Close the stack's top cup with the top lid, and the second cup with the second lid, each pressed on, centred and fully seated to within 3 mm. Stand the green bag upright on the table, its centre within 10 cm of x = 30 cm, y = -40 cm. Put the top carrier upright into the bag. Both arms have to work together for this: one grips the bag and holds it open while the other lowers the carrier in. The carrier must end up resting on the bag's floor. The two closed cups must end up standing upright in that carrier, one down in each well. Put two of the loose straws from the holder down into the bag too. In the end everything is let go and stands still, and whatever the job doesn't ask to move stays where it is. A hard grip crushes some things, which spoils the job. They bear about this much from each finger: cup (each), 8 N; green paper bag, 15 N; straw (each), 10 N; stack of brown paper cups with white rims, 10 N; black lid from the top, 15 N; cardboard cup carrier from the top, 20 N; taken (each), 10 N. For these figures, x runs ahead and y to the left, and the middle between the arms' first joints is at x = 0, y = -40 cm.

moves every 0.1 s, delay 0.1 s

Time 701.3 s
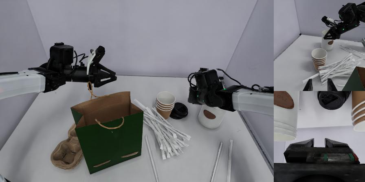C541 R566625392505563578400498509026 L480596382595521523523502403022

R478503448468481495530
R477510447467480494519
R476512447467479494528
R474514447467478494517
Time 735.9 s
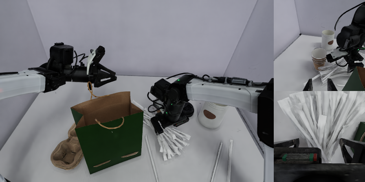C541 R532648360496599510411501455091 L480596382595521523523502403022

R497490503505500505500
R497492503505500505500
R497493503505500505500
R496491504506500505500
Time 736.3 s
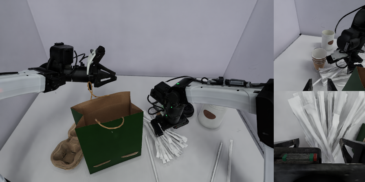C541 R533650359496599510411501455091 L480596382595521523523502403022

R496489504506500505500
R496492504505500504500
R497494504504500503500
R497497505503500503500
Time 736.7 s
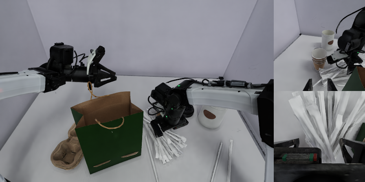C541 R532651360494599513411500455091 L480596382595521523523502403022

R499498504503501502500
R499500504
R500503503
R501505503
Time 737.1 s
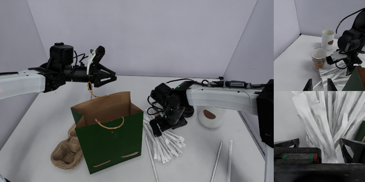C541 R531652360492599514411499455091 L480596382595521523523502403022

R501506503
R499505504
R498507505
R499509504
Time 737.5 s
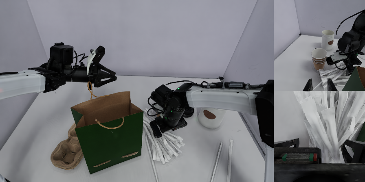C541 R531653361492599515411500455091 L480596382595521523523502403022

R499509504
R500510504
R500511504
R500514504
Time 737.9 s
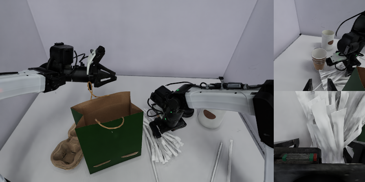C541 R531655361491598515411499455091 L480596382595521523523502403022

R500500500
hold
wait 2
R501493499
R502486498
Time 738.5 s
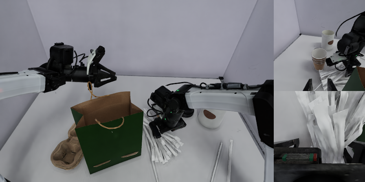C541 R531655361491598516411499455091 L480596382595521523523502403022

R502479497
R502471496
R504461495
R504451495
